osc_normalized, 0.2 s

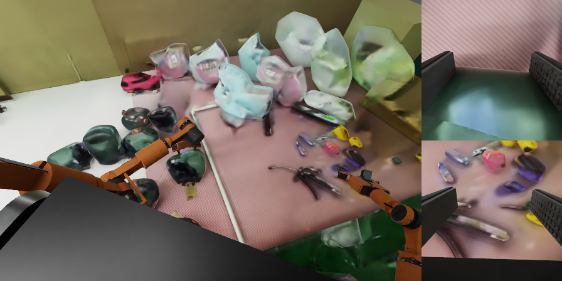R 625 -390 164, 75 1 -66, 1 -100 0, 73. L 567 335 49, 23 16 -96, 56 -83 0, 73. Base. Head 20 53. Camera 56 21 910, 57 20 -80, 34 -94 0

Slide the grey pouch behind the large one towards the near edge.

[0.000, 0.000, 0.000, 0.000, 0.000, 0.000, -1.00, -0.254, -0.105, 0.005, -0.044, 0.064, 0.002, -1.00, 0.000, 0.000, 0.000, 0.000, 0.000]
